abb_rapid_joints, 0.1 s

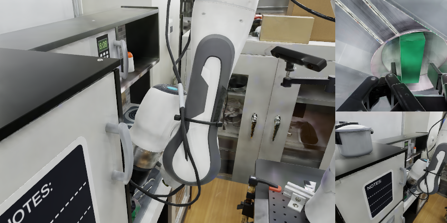R joints -9 29 22 -145 1 194 -27, 523 153 -48, 35 22 -91, -54 84 0, 51. Camera 256 541 464, 28 -84 -46, -95 -31 0
MoveAbsJ [-9.4,29.1,21.9,-144.5,0.9,194.1,-26.8], vmax, fine, tool0;
g_MoveTo 50.5;

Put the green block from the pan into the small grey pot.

MoveAbsJ [-9.3,30.0,21.8,-143.8,0.7,194.1,-27.4], vmax, fine, tool0;
g_MoveTo 9.6;
